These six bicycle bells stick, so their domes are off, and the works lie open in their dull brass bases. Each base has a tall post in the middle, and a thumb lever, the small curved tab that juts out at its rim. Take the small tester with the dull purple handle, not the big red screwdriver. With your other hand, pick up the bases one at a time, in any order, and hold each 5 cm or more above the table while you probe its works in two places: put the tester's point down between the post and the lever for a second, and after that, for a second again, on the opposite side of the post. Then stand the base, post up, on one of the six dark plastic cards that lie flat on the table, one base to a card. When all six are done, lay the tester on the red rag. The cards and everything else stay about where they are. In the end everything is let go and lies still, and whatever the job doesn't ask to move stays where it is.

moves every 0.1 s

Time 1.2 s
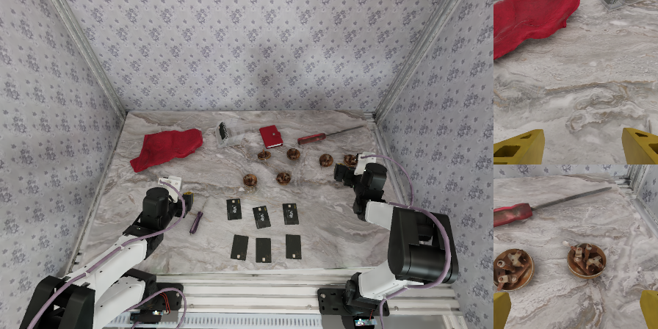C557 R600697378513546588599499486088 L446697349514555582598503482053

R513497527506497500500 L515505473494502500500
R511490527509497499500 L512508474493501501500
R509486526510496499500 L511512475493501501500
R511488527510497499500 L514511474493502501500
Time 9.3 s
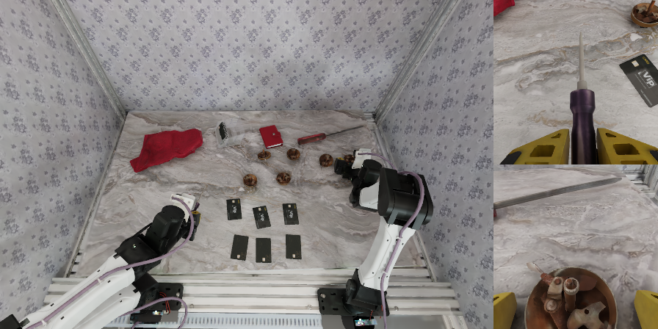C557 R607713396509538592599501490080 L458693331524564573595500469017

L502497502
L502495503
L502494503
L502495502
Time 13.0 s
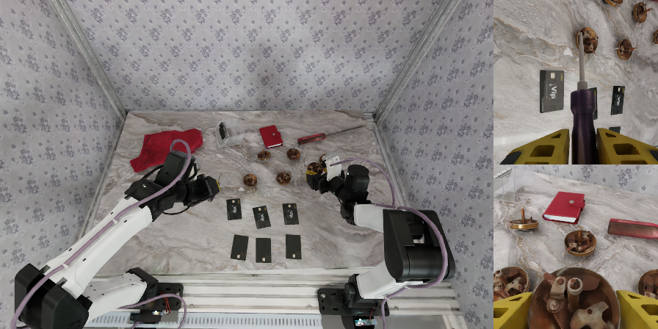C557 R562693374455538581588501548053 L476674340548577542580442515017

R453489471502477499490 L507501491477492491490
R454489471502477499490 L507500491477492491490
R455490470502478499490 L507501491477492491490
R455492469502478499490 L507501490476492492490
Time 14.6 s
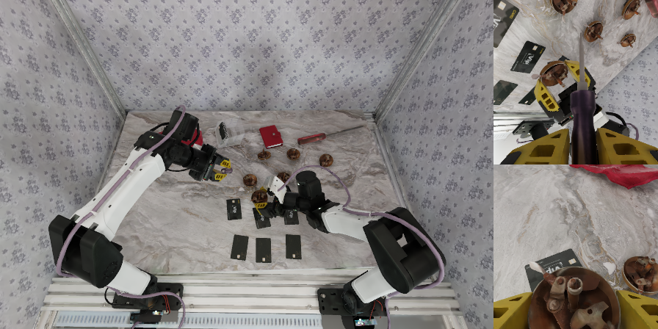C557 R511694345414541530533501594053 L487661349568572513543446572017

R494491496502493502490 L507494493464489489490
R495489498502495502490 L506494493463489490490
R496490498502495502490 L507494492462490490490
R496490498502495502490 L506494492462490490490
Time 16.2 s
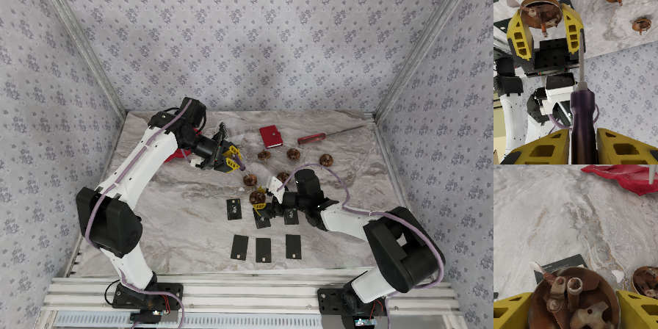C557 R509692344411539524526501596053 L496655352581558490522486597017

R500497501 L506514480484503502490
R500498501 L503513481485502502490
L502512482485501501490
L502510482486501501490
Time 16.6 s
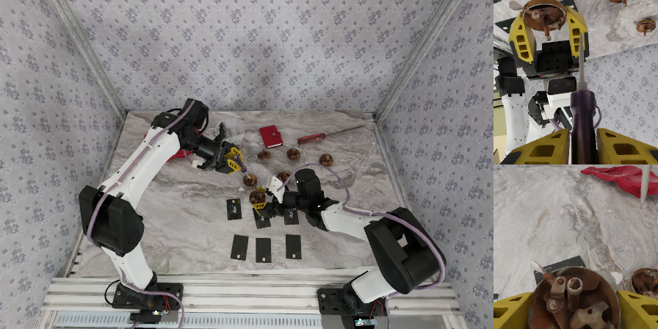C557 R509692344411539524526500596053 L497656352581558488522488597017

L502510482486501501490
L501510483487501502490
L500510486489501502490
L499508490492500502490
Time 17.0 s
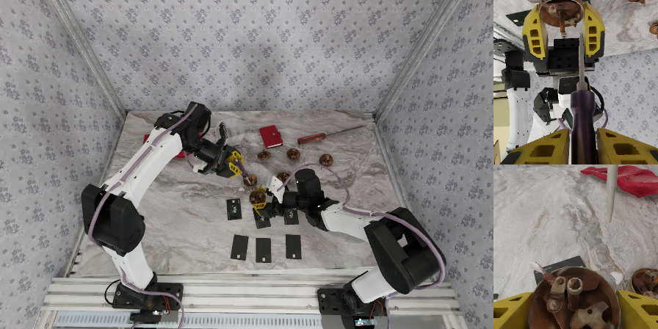C557 R509692344411539524526500596053 L498658348580557483524497597017

L499505494495500501490
L499502498
hold
hold
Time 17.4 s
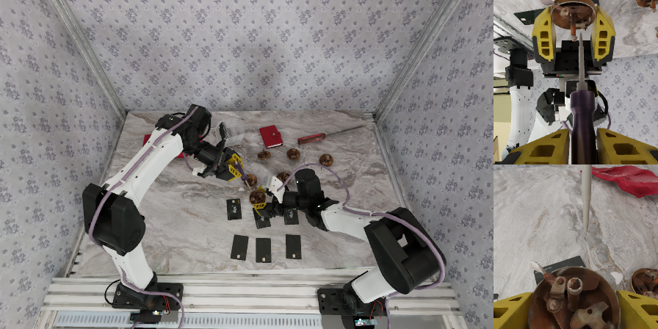C557 R509692344411539524526500596053 L498659347580557480523501597017

hold
hold
hold
hold
hold
L500498501
hold
L500498501
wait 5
L502505497499500501490
L505511494497501502490
L507517493495501503490
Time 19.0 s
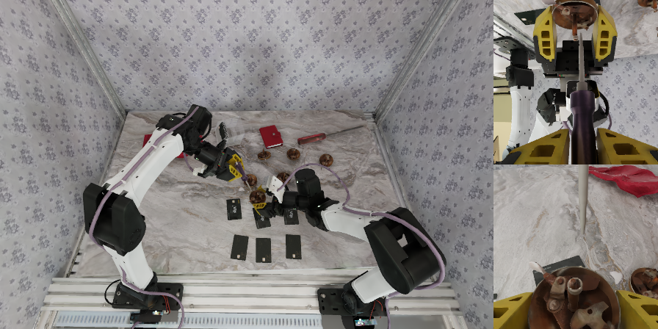C557 R509692344411539525527500596053 L498659346580557479524501597017

L508521493494501503490
L506524495493501504490
L504522498494500504490
L504519499495500503490
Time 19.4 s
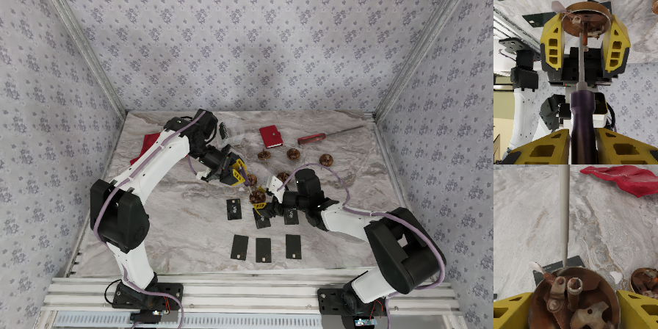C557 R509692344411539525527500596053 L500663345578557475526507596017

L504517499496500503490
L503516499496500503490
L503517500496500503490
L503516500497500503490
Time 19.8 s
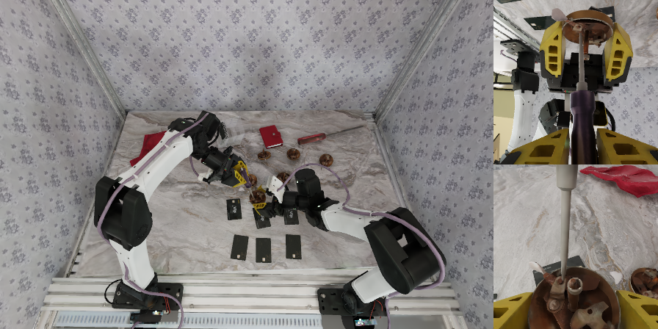C557 R509692344411539525527500596053 L501666345577558473526510596017

L502513499497500502490
L502510499
L501508499
L501508499
L501508499
L501508499
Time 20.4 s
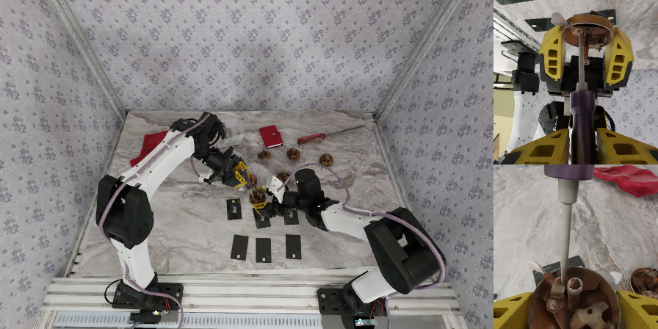C557 R509692344411539525527500596053 L502667345577558472527511596017

L501508499
L500506499
L500504500
hold
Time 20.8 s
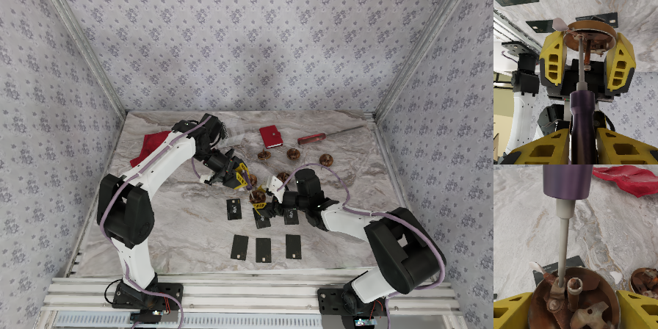C557 R509692344411539525527500596053 L502668345577558471526513596017

hold
hold
L499502500
hold
hold
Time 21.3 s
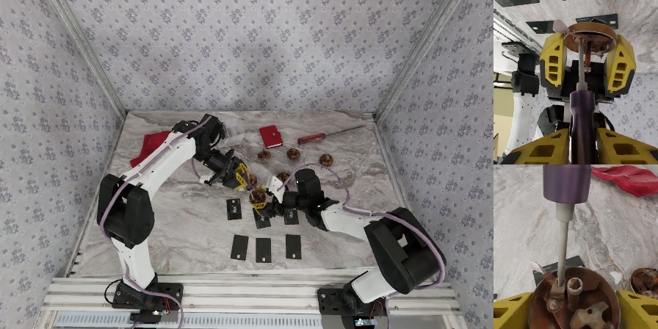C557 R509692344411539525527500596053 L502669345576558471526513596017

hold
hold
L500501500
L500501501
L500501501
L500501500
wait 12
L498492499502500500490
L497485498504500499490
L494476498507499498490
L492468498509498496490
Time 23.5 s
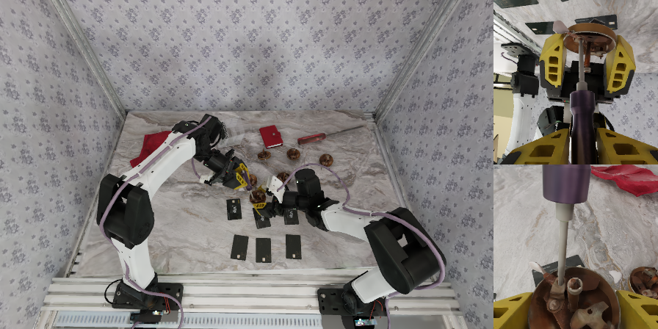C557 R509692344412539525527500596053 L502669345576558472526512596017

L490464504510497496490
L489463509510496494490
L492470509508497495490
L494474508507497496490
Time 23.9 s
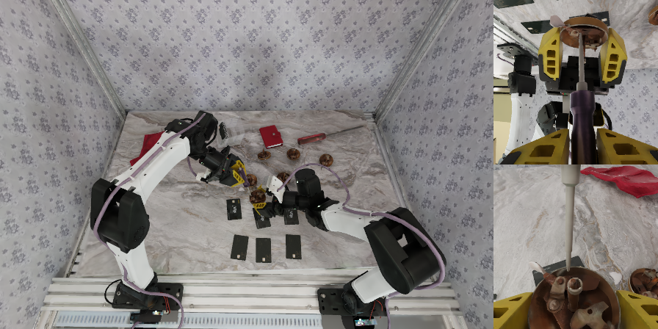C557 R509692344411539525527500596053 L500666346577559476524508597017

L497474505507499495490
L499473503506499495490
L499473503506499495490
L499473503506499495490
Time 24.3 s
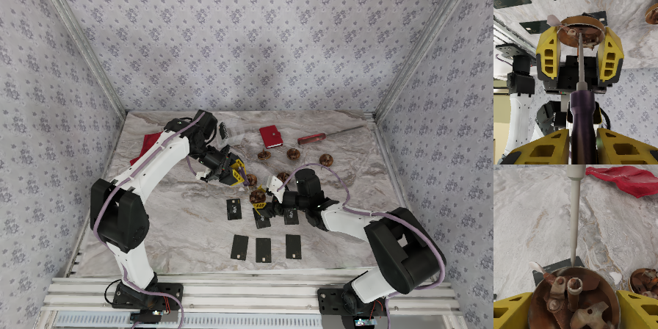C557 R509692344411539525527500596053 L499664346577559478524506597017

L498476502505499495490
L498483500503500496490
L500492499
L502499499
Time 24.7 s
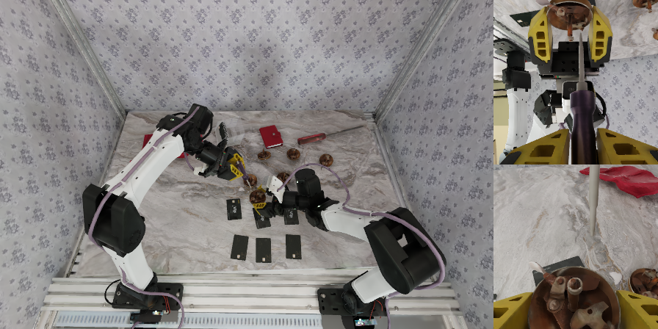C557 R509692344411539525527500596053 L499659347580558482523499597017

L501501498
L501502498
L501503499
L501503500
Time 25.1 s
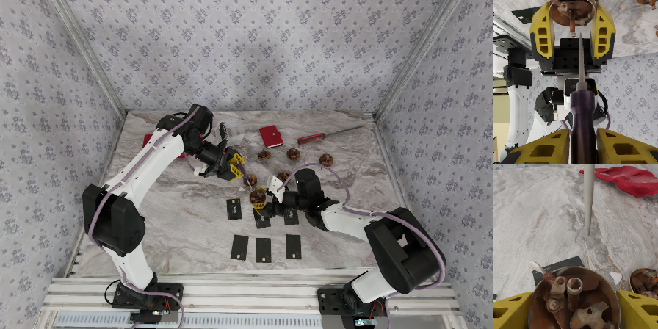C557 R509692344411539525527500596053 L499658347580557481523500597017

L500504500
L500504501
L500504501
L500504501
L500504501
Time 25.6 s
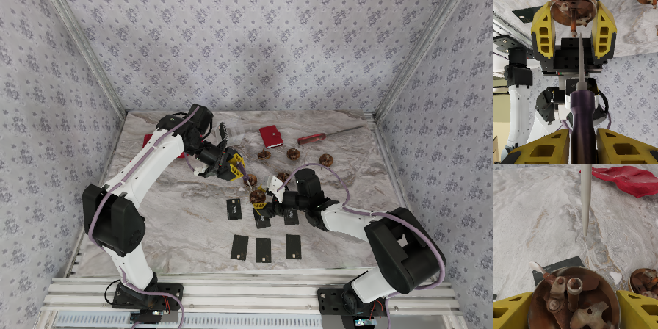C557 R509692344411539525527500596053 L499658347580557481523500597017

L501504501
L501503501
L500502501
hold
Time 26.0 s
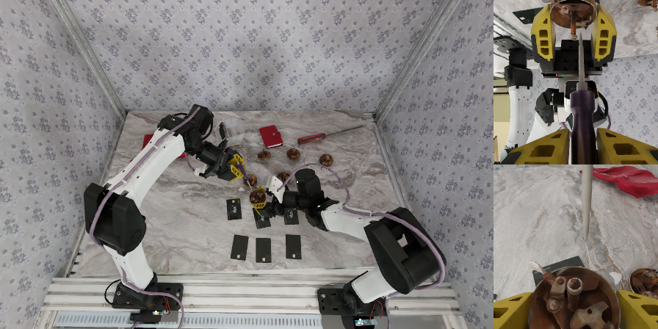C557 R509692344411539525527500596053 L499659347580557480523501597017

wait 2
L506503500500501501490
L512507501499502501490
L518511502498504502490
L521513501498505502490
L517510500499504502490
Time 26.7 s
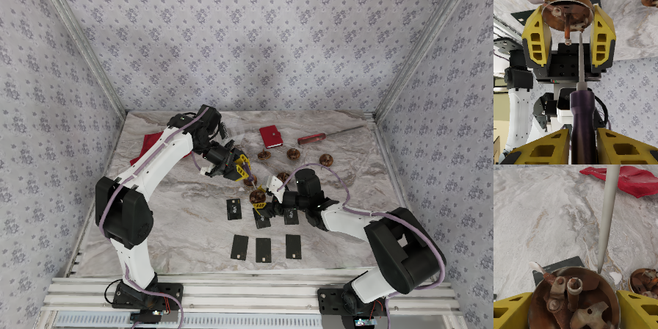C557 R509692344411539525527500596053 L503662348579557476527503596017

L511510498498502502490
L508509499498501502490
L507510499498501502490
L506509499
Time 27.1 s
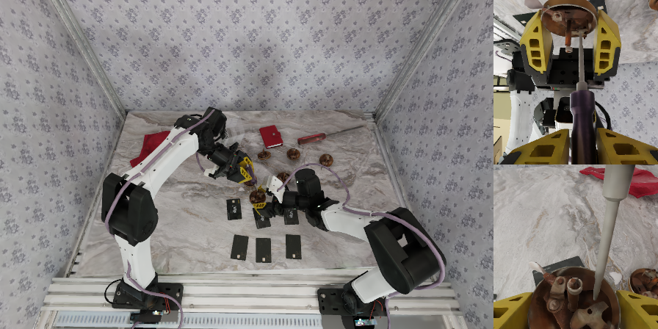C557 R509692344411539525527500596053 L505665348577557473529506596017

L506508500498501502490
L506508500
L506509499
L505509498498501502490
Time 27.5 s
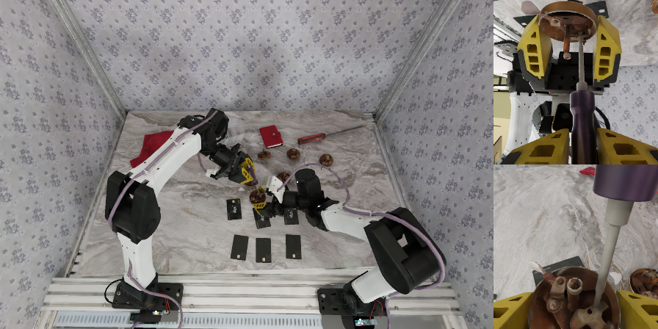C557 R509692344411539525527500596053 L506667348577557472529507595017

L505510498498501502490
L504509499
L504506499
L503503498
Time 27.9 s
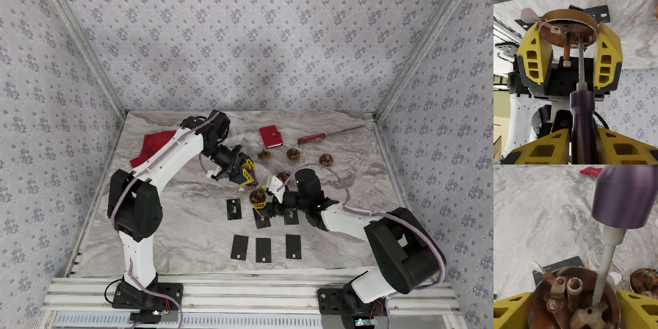C557 R509692344411539525527500596053 L507669348576558471529509595017

L503502498
L503502498
L503502498
L503501499
L502502500
L500502501
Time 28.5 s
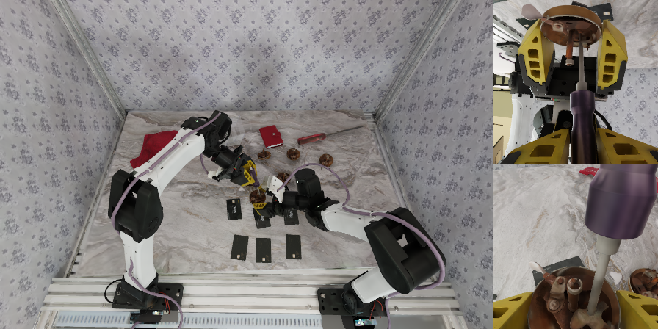C557 R509692344411539525527500596053 L507669347576558470531510595017

L500501502
L500501502
L500501502
hold
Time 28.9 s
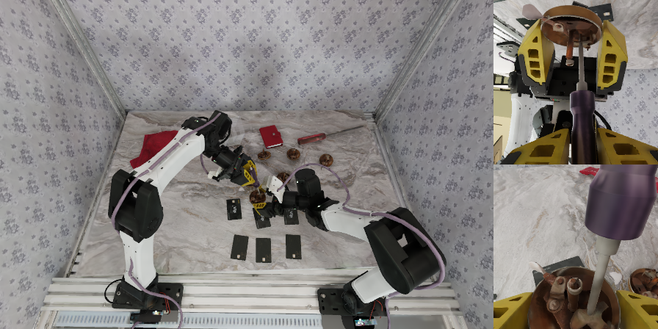C557 R509692344411539525527500596053 L507669347576558470530510595017

hold
hold
hold
hold
L500502501
L500502500
hold
hold
L500502500
L500502500
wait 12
L499501500
L499500499
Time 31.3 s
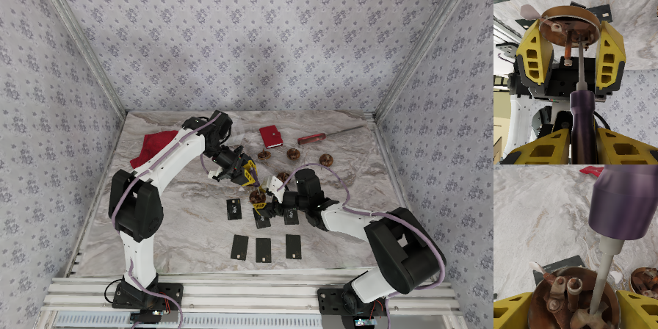C557 R509692344411539525527500596053 L508669348576558470530510595017

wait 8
L498494499501500499490
L497488498503499498490
L494475496506499497490
L493462494510499495490
L483454498512496495490
L474448501512493493490
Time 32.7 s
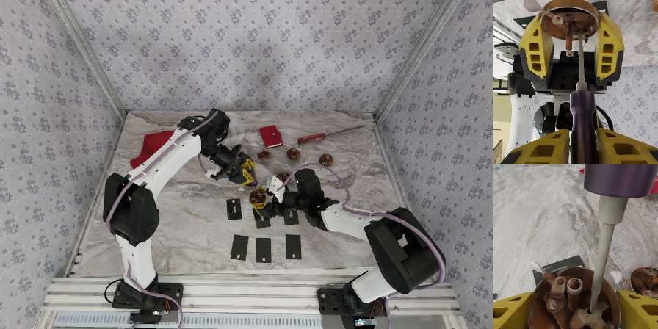C557 R509692344411539525527500596053 L507666347576559473529506595017

L464455508510490494490
L460466512507488496490
L460475513504488497490
R496500501500501501490 L460478512503488497490
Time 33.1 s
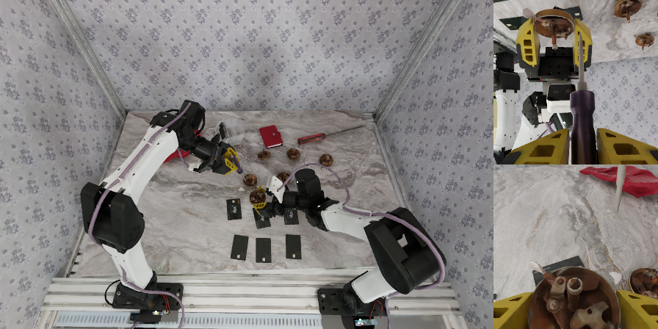C557 R509691344411539525527500596053 L493659354581558489514499599017

R491499501501501501490 L459477512503488497490
R486499502502502502490 L459475510504487497490
R489501502 L473475502504492497490
R480506505502505501490 L473475501503492497490
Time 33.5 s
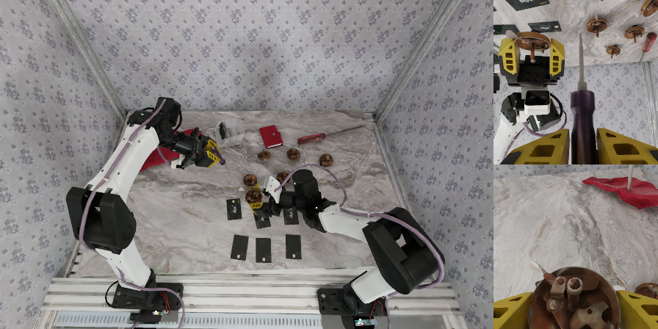C557 R505689343410535525526498597053 L480658360581558501500498600017

R471510508503507502490 L471475505503491497490
R472511508502507502490 L475477503503493498490
R472517511502507502490 L483476499503495498490
R474519516504508502490 L496476493504499497490
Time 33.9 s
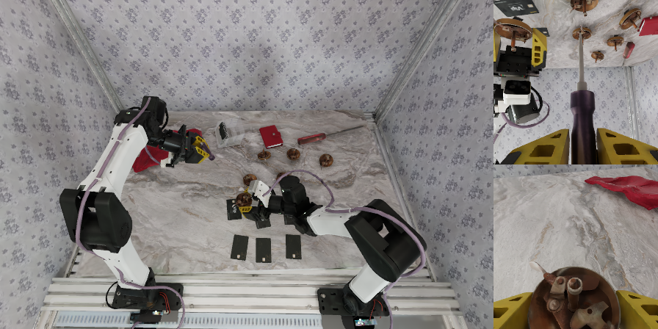C557 R497694343410534527528498596053 L473658364581559507491500600017

R479516516504507502490 L501476491505501497490
R483519512502505500490 L501476491505501497490
R488516512502505500490 L502476491505501497490
R489516512502505500490 L502476491505501497490
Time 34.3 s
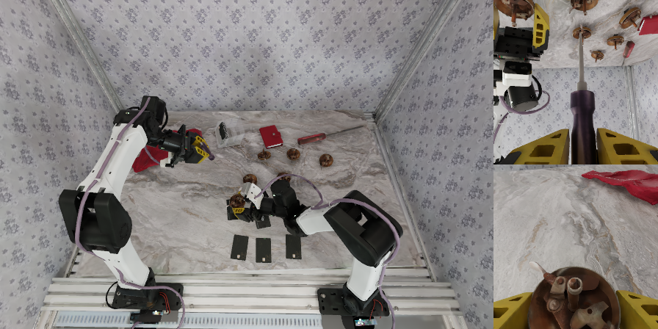C557 R492700344411534529529497596053 L473657363581558507491499600017

R492520508500504499490 L502478492504501497490
R495519507499503498490 L502484494502501498490
R496516507499503498490 L502491498
R496513507499503498490 L502496500
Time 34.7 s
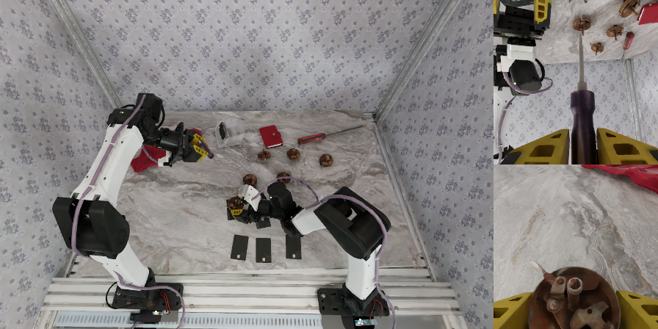C557 R491705345411536529530498595053 L473652361581557509492496600017

R497512506500503498490
R498513505499503498490
R498514504499503498490
R498515504499503497490 L500501502
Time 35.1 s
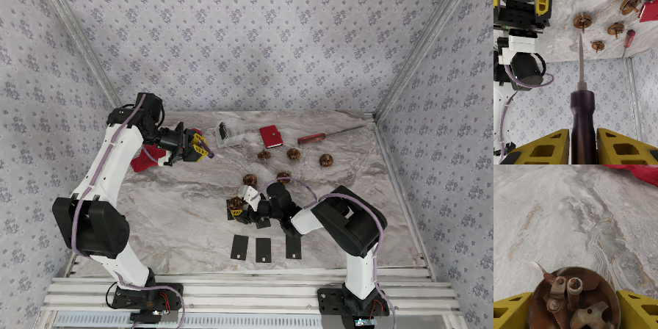C557 R491708345412537529530499595053 L473651361582556509492496600017

R498515504499503497490 L500502502
R498512504499503498490 L500502501
R498510504499502498490 L500503501
R498509504 L500503501
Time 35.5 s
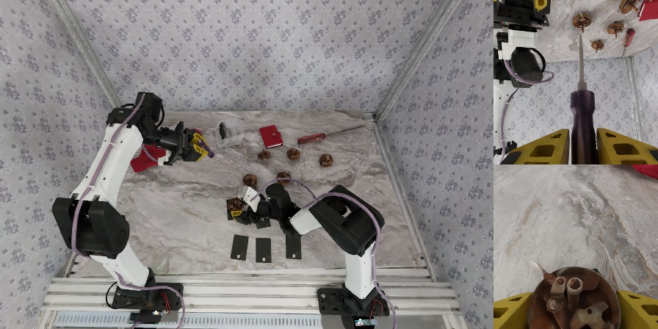C557 R491709345412538528531500595053 L473651361582556509492495600017

R498508504 L500503501
R499509503 L500503501
R499509503 L500503501
R499508503 L500503501
